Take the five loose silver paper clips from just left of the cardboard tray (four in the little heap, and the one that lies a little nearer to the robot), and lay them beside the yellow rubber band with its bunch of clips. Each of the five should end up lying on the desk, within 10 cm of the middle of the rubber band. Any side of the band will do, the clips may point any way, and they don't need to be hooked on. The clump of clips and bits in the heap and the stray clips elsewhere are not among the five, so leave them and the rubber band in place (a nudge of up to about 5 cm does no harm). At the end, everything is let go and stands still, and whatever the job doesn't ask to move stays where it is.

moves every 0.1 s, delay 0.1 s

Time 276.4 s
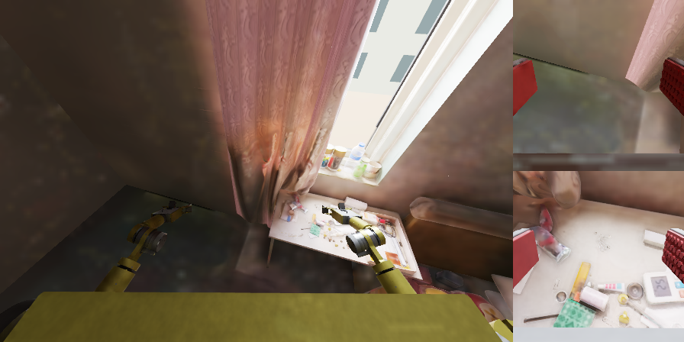C545 R602700379501565576600502497084e604647236 L395701382502565576600498499084e387647239 E500545

B519507506
B519506507
B519506507
B518506507
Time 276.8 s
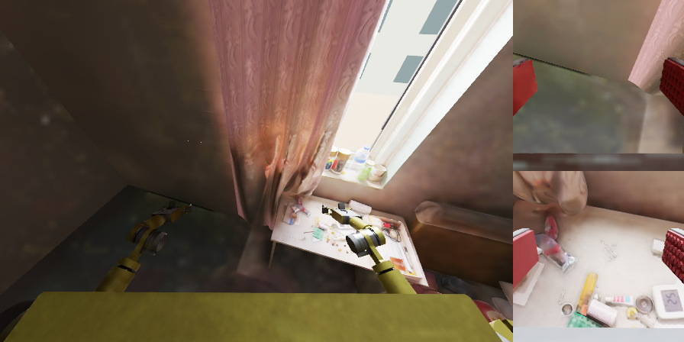C545 R606698379501565576600502497084e608644236 L399698382502565576600498499084e391644239 E500545

B518506506
B518506506
B518506506
B518507506
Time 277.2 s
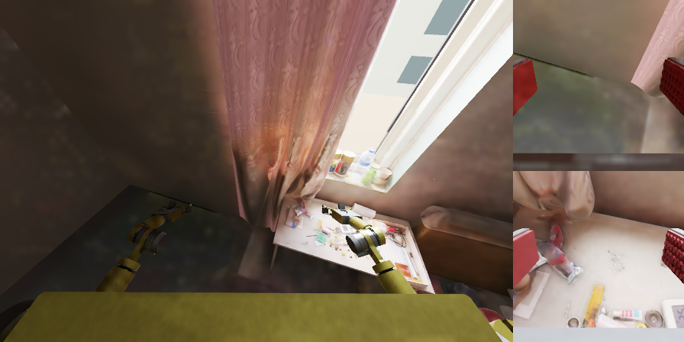C545 R604700380500565576600502498084e607647236 L397701381501565576600498500084e390647238 E500545

B514505505
B509503503
B505502502
hold
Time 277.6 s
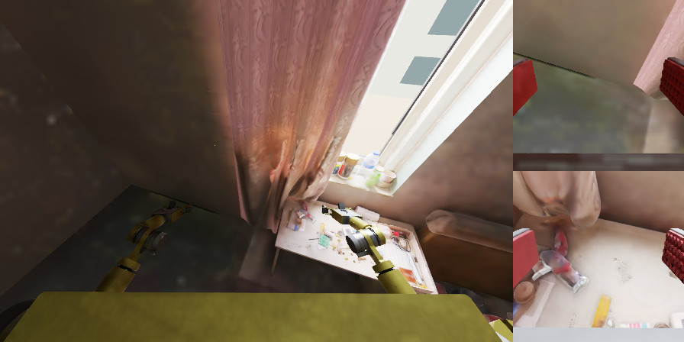C544 R607702380501565576600502497084e609648236 L400702382502565576600498499084e392648239 E500545

hold
hold
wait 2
R505502495496510500500
R509504490493520501500
